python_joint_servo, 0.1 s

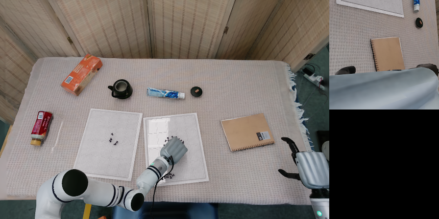R joints 2 -67 5 -88 -88 86 -5, 332 -424 196, 49 42 -77, 85 -5 52, 103, tips -18 69 145, -20 159 147, -29 79 93, -42 84 75, -56 85 63. L joints -79 -111 -4 -79 27 54 59, 379 -58 17, -10 -14 -99, 70 -71 3, 8, tips 5 100 110, 25 113 140, 24 81 82, 39 86 72, 57 83 68. Camera 208 -20 875, 42 1 -91, -2 -100 -2
right.servo_j([0.036, -1.175, 0.081, -1.542, -1.539, 1.497, -0.090])
right.gripper.move(0.103)
right.move_thumb(-0.018, 0.069, 0.145)
right.move_index(-0.020, 0.159, 0.147)
right.move_middle(-0.029, 0.079, 0.093)
right.move_ring(-0.042, 0.084, 0.075)
right.move_little(-0.056, 0.085, 0.063)
left.servo_j([-1.385, -1.931, -0.078, -1.380, 0.463, 0.934, 1.037])
left.gripper.move(0.008)
left.move_thumb(0.005, 0.100, 0.110)
left.move_index(0.025, 0.113, 0.140)
left.move_middle(0.024, 0.081, 0.082)
left.move_ring(0.039, 0.086, 0.072)
left.move_little(0.057, 0.083, 0.068)

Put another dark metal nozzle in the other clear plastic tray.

right.move_thumb(-0.017, 0.069, 0.145)
left.servo_j([-1.378, -1.960, -0.073, -1.345, 0.472, 0.931, 1.030])
left.gripper.move(0.003)
left.move_thumb(0.005, 0.099, 0.111)
